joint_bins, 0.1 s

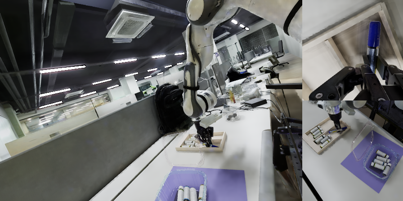R joints -23 32 2 -130 -1 162 3, 487 -187 20, 0 -1 -100, 40 91 -1, 16. Camera 138 466 434, 71 -70 -6, -67 -64 -38

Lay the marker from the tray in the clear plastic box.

122 122 133 126 124 122 113 0
